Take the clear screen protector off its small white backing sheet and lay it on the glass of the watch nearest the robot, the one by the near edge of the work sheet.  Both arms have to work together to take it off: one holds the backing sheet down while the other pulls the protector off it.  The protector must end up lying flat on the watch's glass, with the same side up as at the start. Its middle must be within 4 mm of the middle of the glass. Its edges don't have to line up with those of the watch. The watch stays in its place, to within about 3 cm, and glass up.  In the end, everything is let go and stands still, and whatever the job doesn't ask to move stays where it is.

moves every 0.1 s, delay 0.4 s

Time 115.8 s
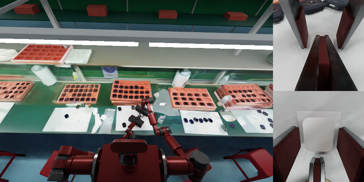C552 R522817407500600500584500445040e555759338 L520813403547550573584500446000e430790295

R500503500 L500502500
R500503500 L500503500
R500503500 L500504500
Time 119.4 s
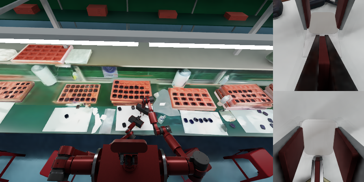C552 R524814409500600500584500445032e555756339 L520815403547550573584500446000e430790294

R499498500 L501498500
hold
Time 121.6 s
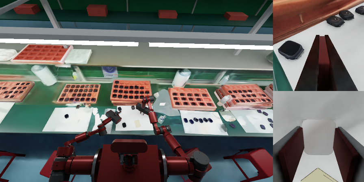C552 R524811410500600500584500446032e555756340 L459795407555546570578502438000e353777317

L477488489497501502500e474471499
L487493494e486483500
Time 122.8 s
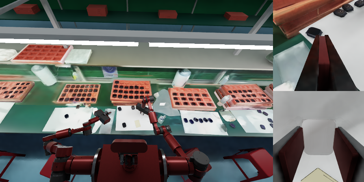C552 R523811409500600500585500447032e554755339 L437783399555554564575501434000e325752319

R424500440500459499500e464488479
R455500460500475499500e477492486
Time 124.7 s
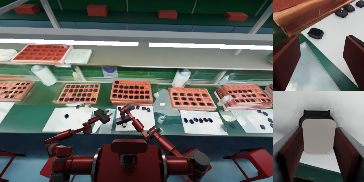C552 R473813378501600500594499533032e531750328 L437783399555554564575501434046e328758315

Le506509495
hold
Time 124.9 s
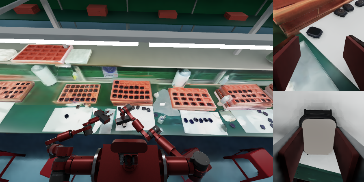C552 R472814378501600500594500533032e531750327 L437784399555554564575500434046e329760314

hold
hold
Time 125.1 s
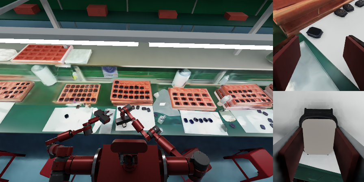C552 R472814377501600500594500533032e531750327 L437783399555554564575501434046e329761314

hold
hold
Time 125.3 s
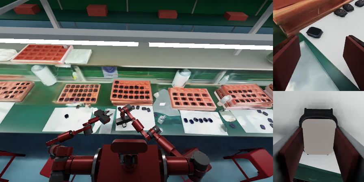C552 R472814377501600500594500533032e531750327 L437784399555554564575501434046e330762313

hold
hold
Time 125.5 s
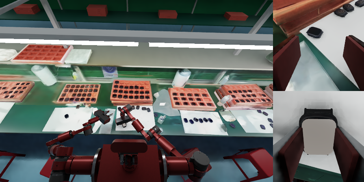C552 R472814377501600500594500533032e531750327 L437783399555554564575501434046e330762313

R500501500
R499502500
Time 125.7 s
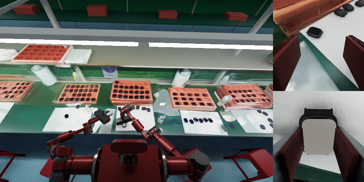C552 R472814377501600500594500533032e531750327 L437783399555554564575501434046e330762313

R499502500500500501514
R500501500500500500513
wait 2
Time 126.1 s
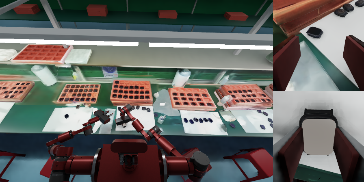C552 R472814377500600500594500533032e531750327 L437783399555554564575501434046e330762313

hold
hold
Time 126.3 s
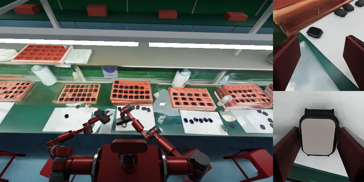C552 R472815377500600500594500533043e531750327 L437783399555554564575501434046e330762313

R500496500
R500492500
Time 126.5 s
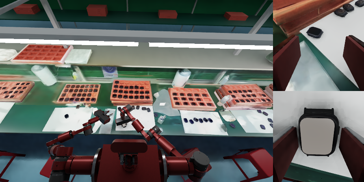C552 R472815377500600499594500533045e531750327 L437783399555554564575501434046e330762313

R500489500500500500540
R500486500500500500540
R500485500500500500524
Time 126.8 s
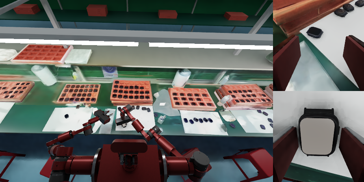C552 R472815377501600499594500533045e531750327 L437783399555554564575501434046e330762313

R500486500500500500507e495498496
R500486500e495498495
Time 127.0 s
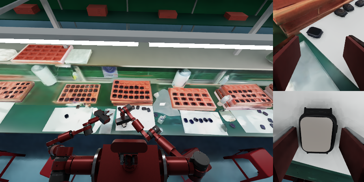C552 R472813377501600499594500533057e531750327 L437783399555554564575501434046e330762313

R499486499
R499486500
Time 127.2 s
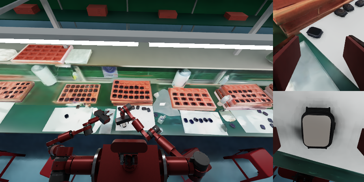C552 R473810377501600499594499533088e530749327 L437783399555554564575501434046e330762313

R500492501
R500497500
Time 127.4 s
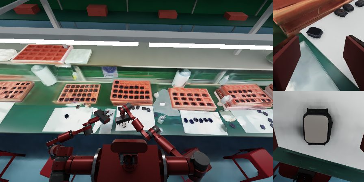C552 R473807378501600500594499533092e530748327 L437783399555554564575501434046e330762313

hold
hold
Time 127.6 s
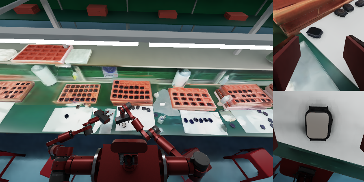C552 R472804377501600499594500533092e529747327 L437783399555554564575501434046e330762313

hold
hold
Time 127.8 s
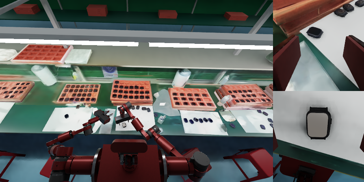C552 R472803377501600500594500533092e529747327 L437783399555554564575501434046e330762313

hold
hold
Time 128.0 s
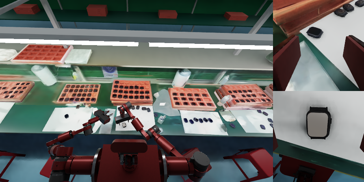C552 R472802377501600500594500533092e529747327 L437783399555554564575501434046e330762313

hold
hold
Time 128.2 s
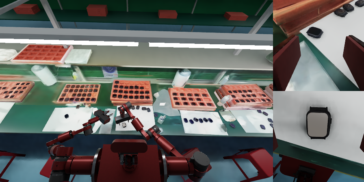C552 R472802377501600500594500533092e529747327 L437783399555554564575501434046e330762313

hold
hold
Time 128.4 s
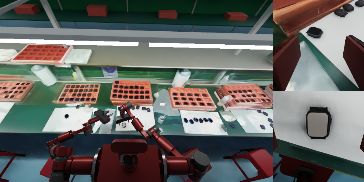C552 R472802377501600500594500533092e529747327 L437783399555554564575501434046e330762313

hold
hold
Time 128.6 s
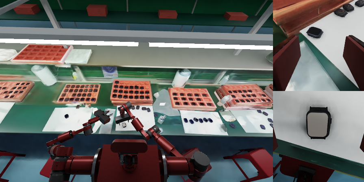C552 R472802377501600500594500533092e529747327 L437783399555554564575501434046e330762313

hold
hold
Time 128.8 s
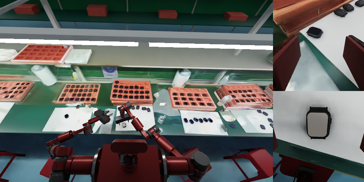C552 R472802377501600500594500533092e529747327 L437783399555554564575501434046e330762313

done
